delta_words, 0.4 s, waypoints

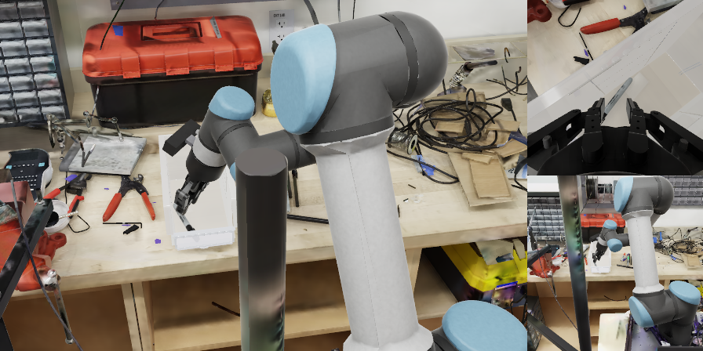R -157 840 1075, -36 91 18, 45 0 89, 34. Camera 899, 0 58 81, 100 0 0

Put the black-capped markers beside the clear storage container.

R left 3 down 32 near 1 tipaway 1 cw 7 tipleft 2 open 1
